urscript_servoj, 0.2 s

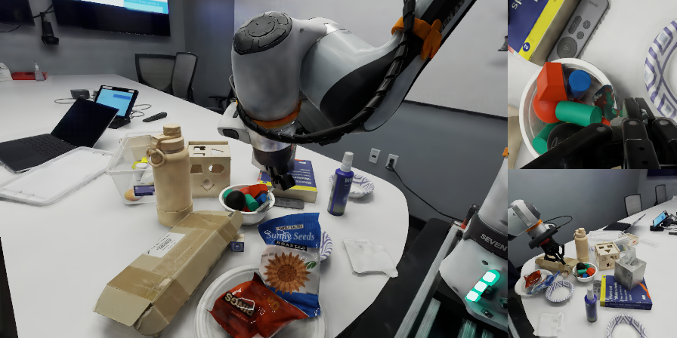R joints 7 0 30 -147 -45 131 3, 387 164 170, 24 -49 -84, -88 26 -40, 3. Camera 69 566 444, 63 -64 -43, -69 -72 6
servoj([0.1192, -0.0070, 0.5277, -2.5612, -0.7898, 2.2926, 0.0474])
rq_move(246)

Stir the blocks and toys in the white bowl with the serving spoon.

servoj([0.0831, -0.0190, 0.4671, -2.4496, -0.5419, 2.2338, -0.3348])
rq_move(255)
